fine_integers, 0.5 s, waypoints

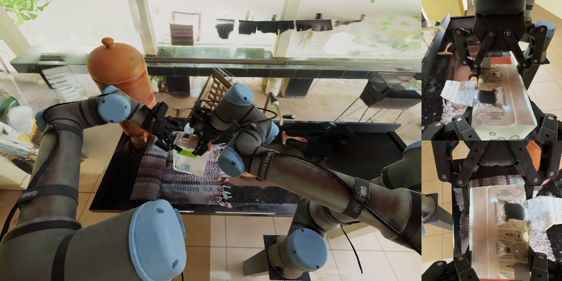R 343 78 309, 6 47 -88, 99 -14 -1, 70. L 351 132 323, -10 -76 -64, -99 13 0, 79. Camera -97 21 894, 63 0 -78, 2 -100 2
34272,7782,30875,-20920,-18049,-5205,6968,35115,13227,32275,15697,-17896,7294,7926

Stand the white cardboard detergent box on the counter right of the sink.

34265,7771,30940,-20915,-18044,-5227,3023,35238,14443,33281,15698,-17901,7297,8755
